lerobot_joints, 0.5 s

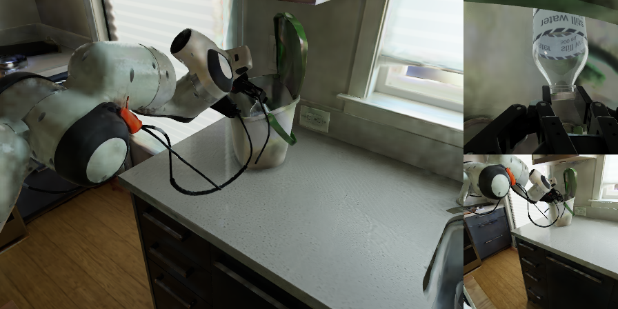R joints -8 39 21 -73 -56 154 53, 893 98 201, 76 -13 -64, 17 99 -1, 27. Camera 95 -484 638, 63 55 -55, 66 -75 0
{"j1.pos": -7.8, "j2.pos": 39.4, "j3.pos": 20.9, "j4.pos": -73.3, "j5.pos": -56.2, "j6.pos": 153.7, "j7.pos": 52.8, "grip.pos": 32}

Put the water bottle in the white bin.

{"j1.pos": -8.1, "j2.pos": 37.8, "j3.pos": 20.6, "j4.pos": -75.8, "j5.pos": -55.8, "j6.pos": 154.9, "j7.pos": 53.5, "grip.pos": 0}
